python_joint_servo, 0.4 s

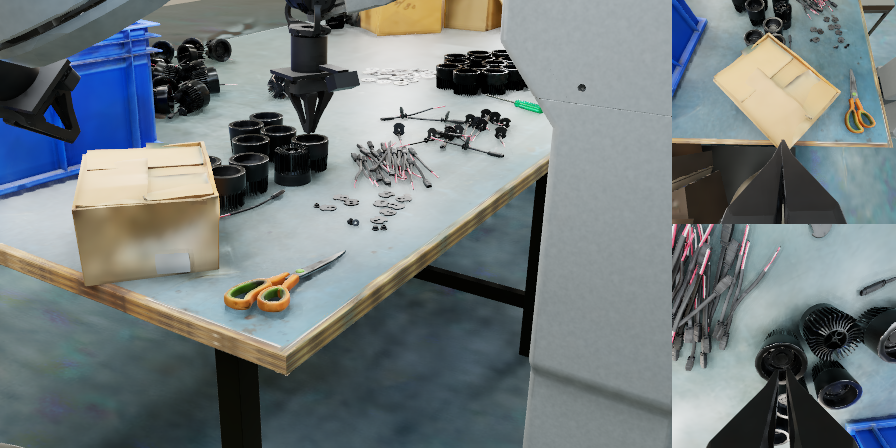R joints -56 -46 81 90 32 22 71, 565 -188 73, 1 1 -100, 35 94 1, 8. L joints 31 63 -45 -93 20 12 67, 542 285 182, 2 -64 -77, -100 -4 0, 0. Camera -167 820 426, 52 -76 -39, -83 -56 0
right.servo_j([-0.971, -0.799, 1.421, 1.566, 0.552, 0.391, 1.245])
right.gripper.move(0.008)
left.servo_j([0.544, 1.093, -0.785, -1.625, 0.342, 0.212, 1.173])
left.gripper.move(0.000)

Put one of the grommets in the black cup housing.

right.servo_j([-0.970, -0.796, 1.422, 1.566, 0.558, 0.390, 1.255])
right.gripper.move(0.020)
